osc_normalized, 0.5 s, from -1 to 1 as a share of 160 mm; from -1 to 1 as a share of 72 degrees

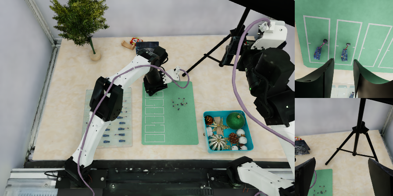R 315 -265 424, 99 -7 -11, -8 -100 -4, 86. L 401 20 33, 0 -23 -97, -99 -14 3, 34. Camera -155 16 959, 49 2 -87, 0 -100 -2

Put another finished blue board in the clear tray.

[0.000, 0.000, 0.000, 0.000, 0.000, 0.000, -1.00, -0.003, 0.002, 0.001, 0.000, 0.000, 0.000, 0.22]
